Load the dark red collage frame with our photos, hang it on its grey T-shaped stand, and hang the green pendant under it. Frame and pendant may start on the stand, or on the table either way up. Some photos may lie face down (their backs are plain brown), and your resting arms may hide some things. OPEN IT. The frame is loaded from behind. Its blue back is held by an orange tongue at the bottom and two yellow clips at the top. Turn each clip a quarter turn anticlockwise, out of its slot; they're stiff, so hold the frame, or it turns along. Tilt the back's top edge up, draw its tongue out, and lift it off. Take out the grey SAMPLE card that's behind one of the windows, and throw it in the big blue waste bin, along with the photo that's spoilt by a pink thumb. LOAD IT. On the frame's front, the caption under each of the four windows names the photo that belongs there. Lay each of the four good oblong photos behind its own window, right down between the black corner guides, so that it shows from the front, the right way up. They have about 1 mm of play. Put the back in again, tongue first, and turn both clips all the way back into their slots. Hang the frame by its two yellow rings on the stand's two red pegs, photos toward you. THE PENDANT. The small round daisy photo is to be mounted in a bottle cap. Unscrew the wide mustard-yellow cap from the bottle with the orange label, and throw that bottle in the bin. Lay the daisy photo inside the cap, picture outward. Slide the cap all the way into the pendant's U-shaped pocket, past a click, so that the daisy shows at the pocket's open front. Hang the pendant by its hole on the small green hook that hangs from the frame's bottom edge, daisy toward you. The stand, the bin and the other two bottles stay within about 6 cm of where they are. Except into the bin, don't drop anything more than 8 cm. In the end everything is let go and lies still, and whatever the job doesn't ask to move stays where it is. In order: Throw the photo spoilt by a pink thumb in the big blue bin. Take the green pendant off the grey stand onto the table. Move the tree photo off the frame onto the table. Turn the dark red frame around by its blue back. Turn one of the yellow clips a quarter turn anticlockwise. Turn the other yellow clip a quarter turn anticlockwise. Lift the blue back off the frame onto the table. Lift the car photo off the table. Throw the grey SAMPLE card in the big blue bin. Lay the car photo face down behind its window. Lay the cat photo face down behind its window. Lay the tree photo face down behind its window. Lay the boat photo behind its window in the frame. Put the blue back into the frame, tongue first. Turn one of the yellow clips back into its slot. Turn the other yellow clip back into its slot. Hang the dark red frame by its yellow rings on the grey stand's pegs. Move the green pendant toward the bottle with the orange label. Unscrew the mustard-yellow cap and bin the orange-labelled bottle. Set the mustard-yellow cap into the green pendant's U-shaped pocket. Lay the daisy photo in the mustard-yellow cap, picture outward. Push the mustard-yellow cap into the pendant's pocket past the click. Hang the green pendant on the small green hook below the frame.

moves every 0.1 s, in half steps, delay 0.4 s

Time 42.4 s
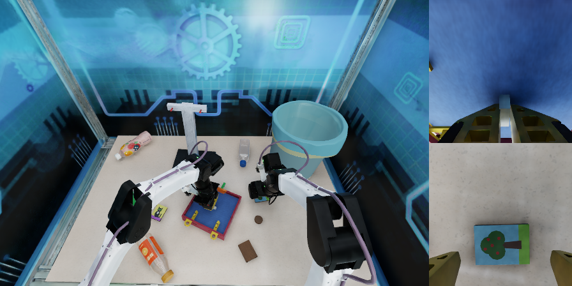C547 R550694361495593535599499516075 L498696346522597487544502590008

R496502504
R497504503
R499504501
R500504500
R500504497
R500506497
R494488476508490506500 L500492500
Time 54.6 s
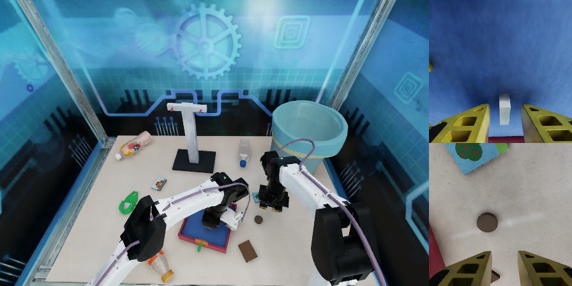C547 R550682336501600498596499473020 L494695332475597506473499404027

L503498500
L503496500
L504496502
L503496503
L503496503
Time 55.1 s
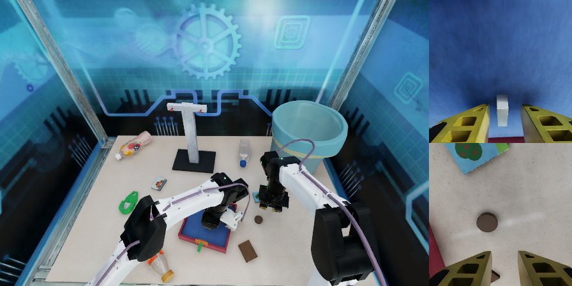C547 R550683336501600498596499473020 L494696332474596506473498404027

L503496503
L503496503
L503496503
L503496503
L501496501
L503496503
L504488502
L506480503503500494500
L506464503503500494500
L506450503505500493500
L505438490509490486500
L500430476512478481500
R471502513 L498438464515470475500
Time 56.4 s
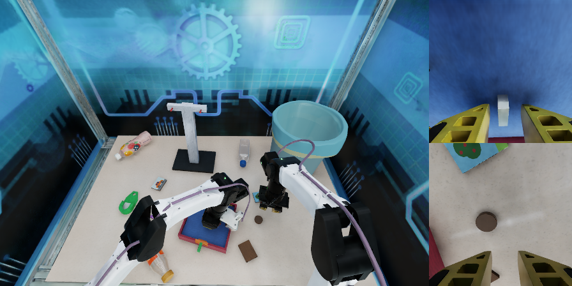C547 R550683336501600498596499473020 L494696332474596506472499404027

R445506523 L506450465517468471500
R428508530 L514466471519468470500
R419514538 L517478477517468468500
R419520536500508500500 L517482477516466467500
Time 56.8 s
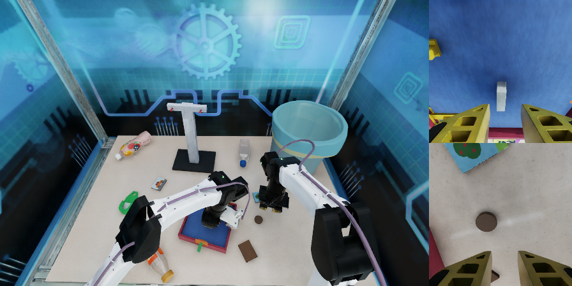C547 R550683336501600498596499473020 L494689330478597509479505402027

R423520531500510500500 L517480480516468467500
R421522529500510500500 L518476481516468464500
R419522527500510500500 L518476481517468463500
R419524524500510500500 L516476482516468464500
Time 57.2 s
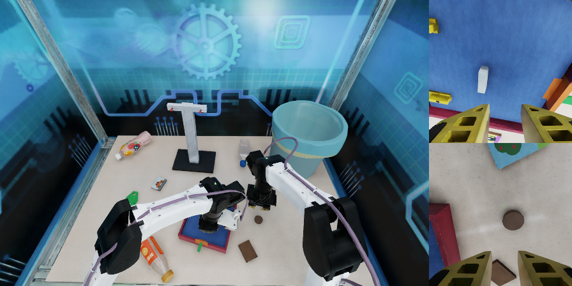C547 R539683338501600499597499477020 L493687325485598514491513401027

R417526518499510499500 L518476484515468463500
R417528513499510499500 L518476487516468461500
R420528510499510499500 L513478488516468464500
R450524507497510500500 L512478486519466458500
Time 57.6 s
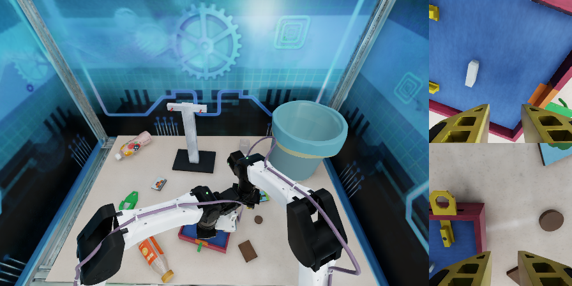C547 R526685340501600499597499477020 L492686321493598519507520402027

R477518510499510499500 L511476488521462454500
R495514512499510499500 L508476488524458452505
R499512514499508499500 L512472495525454450505
R499512514499506499500 L514472498527454449500
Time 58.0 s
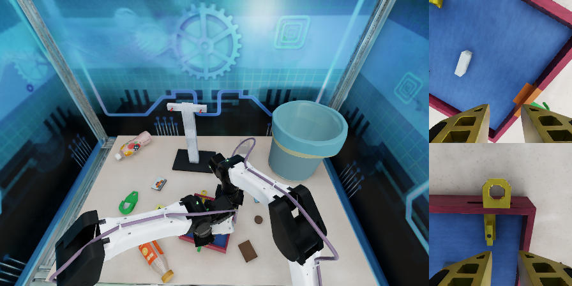C547 R512688341501600499597499477020 L491686317502597524523523405027

R501512516499506499500 L514472501527452449500
R501512513 L511474501528452448500
R504510507 L511474501528450448500
R506504503 L511476501528450448500
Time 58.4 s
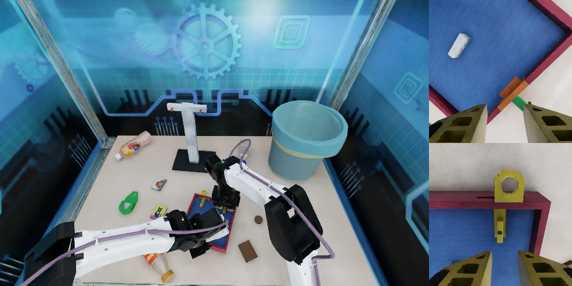C547 R510688340501600499597499475020 L489686312511594533542526413031

R506500503 L511476501530450446500
R504500502 L509480498530450446500
L504484496531448445500
L504486496530450446500
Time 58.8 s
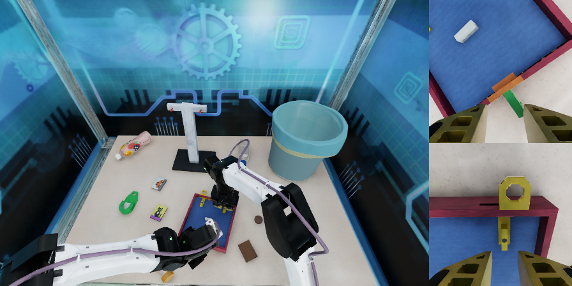C547 R510690341501600498596498474020 L487687309518587545563525426031

L504484499528454448500
L506482503525458453500
L504482504522464459500
L503488506519470464500
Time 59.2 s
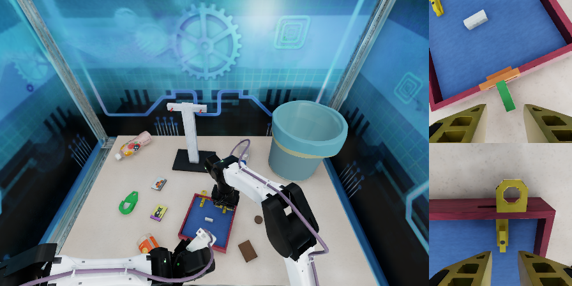C547 R510690342501600498596498473020 L486689304521578559579522443031

L497498503516474472500
L493504501514476477500
L494506500512476478500
L493504501514478479500
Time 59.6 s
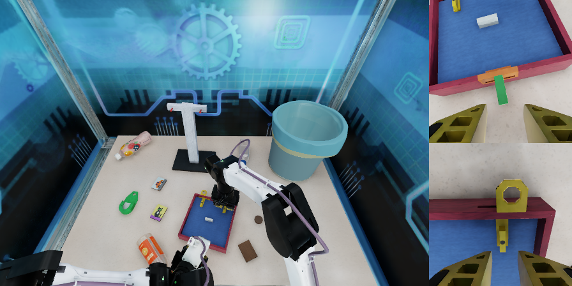C547 R510690342501600498596498473020 L486689302524568569590512458031

L493502504512484484500
L493500507511488488500
L495498510508492490500
L497496508507494493500
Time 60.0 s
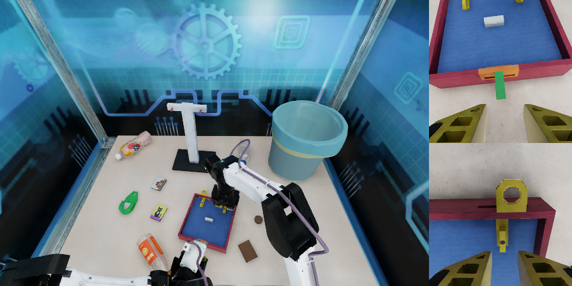C547 R510690342501600498596498473020 L486690301523563574594506466031

L497498508506494495500
L495498507506494495500
L497500506504496496500
L497502506
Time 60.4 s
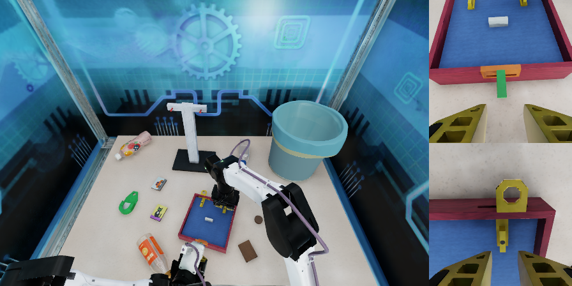C547 R510690342501600498596498473020 L486690300522561576595503470031

L500500503
hold
hold
hold
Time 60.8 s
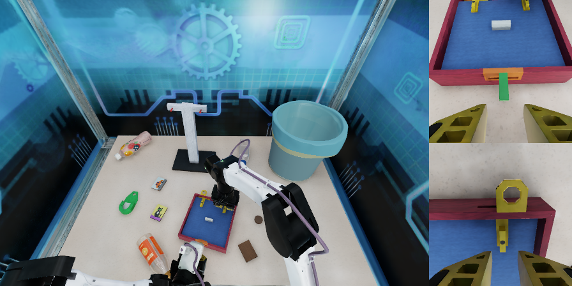C547 R510690342501600498596498473020 L485690301522559578596501472031

hold
R498510504501500501500 L502508509
R497520508503500503500 L503514516501498501500
R497520508 L505514514
R500528503 L503514516
R501530499 L503510519
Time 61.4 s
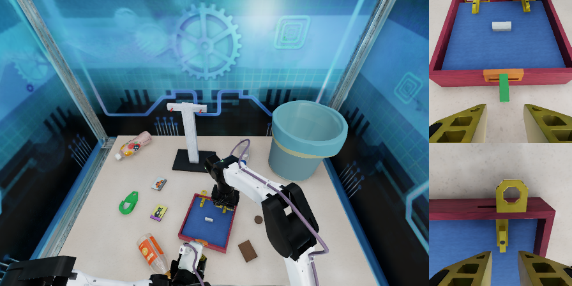C547 R510690342501600498596498473020 L485690301522558578596501472031

R503532497496500498500 L505510520
R501524499 L502510514
R500520500 L504510513501504501500
R499514501 L505510512
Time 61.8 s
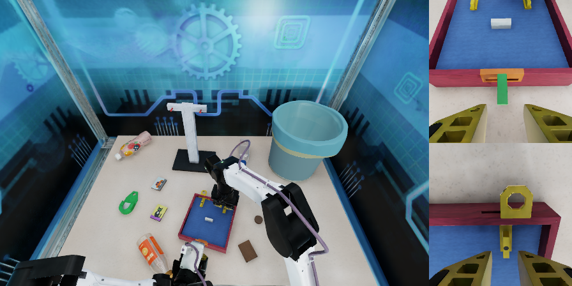C547 R510692343500600500596500473020 L486692303522558579596500473031

R499512501 L505514514
R499512501 L505512514501502504500
R499512501 L504510510
R499510501 L504506507
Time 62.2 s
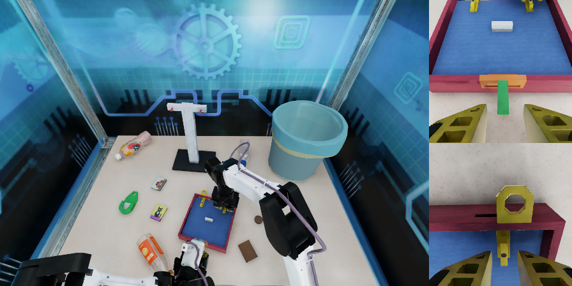C547 R510694342501600499596499473020 L486693305522557580597500474031

R500506500 L504500504
L504498504
L501500504
L501500504
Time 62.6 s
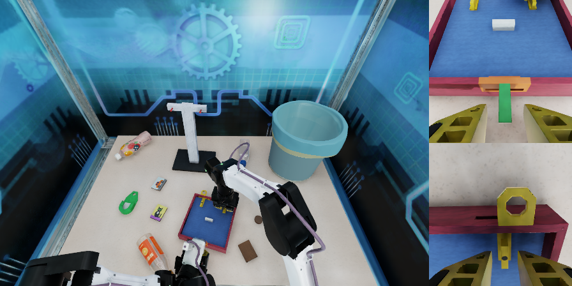C547 R510695343501600499596499473020 L487695306521556580597501474031

L503500503
hold
hold
hold
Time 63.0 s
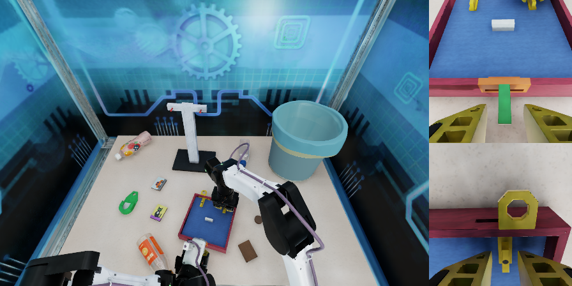C547 R510695343501600499596499472020 L487695306521556580597501474031

L504500499
hold
hold
hold
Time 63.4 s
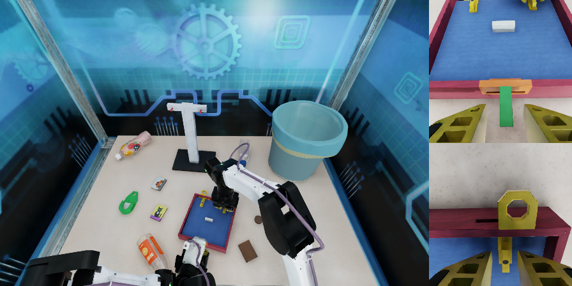C547 R510695343501600499596499472020 L487695307521556580596502473031

R500500500500500500479 L504500499499502499469
R500500500500500500479 L503500500499502499469
R499500499500500500494 L503498500499500499488
R499500499500500500495 L500500500499500499492
R500500500500500500495 L500500500499500499491
R499500499500500500495 L500500500499500499491
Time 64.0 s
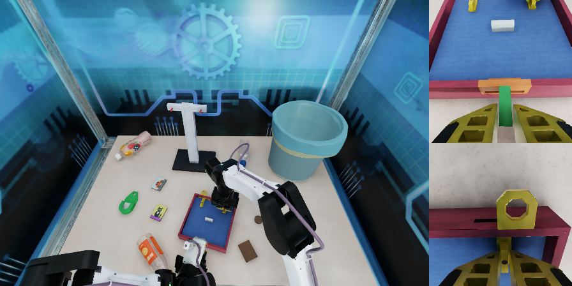C547 R510695343501600499596499472005 L487695307521556580596502473011

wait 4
R500500500500462500495
R500500500500426500495
R499500499500394500495
R500500497500376500495
R500500497500366500495
R500500497500362500495
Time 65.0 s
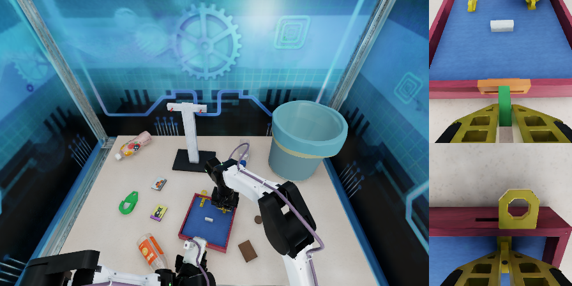C547 R510695343501600499598499483005 L487695307521557580596502473010

R500500497500360500495
R500500497500360500495
R500500497501358499495
R500500497501358499495
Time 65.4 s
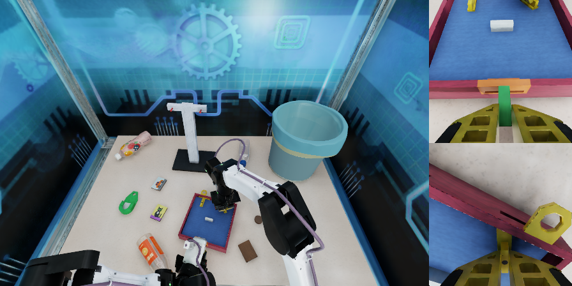C547 R510695343501600499595500532005 L487695307522557580596502473010

R500500497500394500495
R500500497500432500495
R500500497500462500495
R500500497500478500495
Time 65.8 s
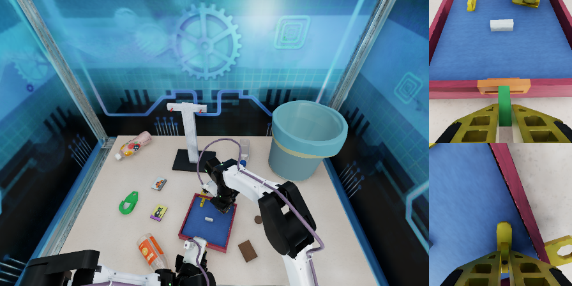C547 R510695343501600499557500582005 L487695307522557579596501473010

R500500497500486500495
R500500497501490499495
R500500497501490499495
R500500497500492500515
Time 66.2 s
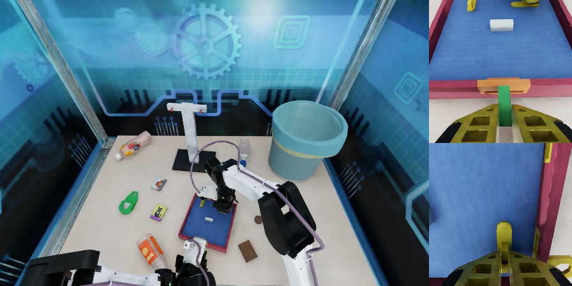C547 R510695343501600499528501596005 L487695307522557579596501473010

R501500499500492500515
R501500499500496500512
R496492504
R495490507503506500500
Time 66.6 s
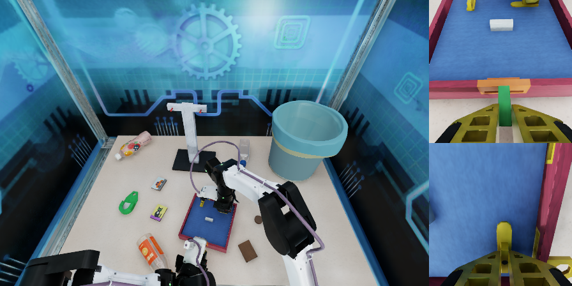C547 R510695343501600499526500597006 L487695307522557579596501473010

R495490507503506500500
R495482510506506503500
R495474510507506505500
R494466511508506506500
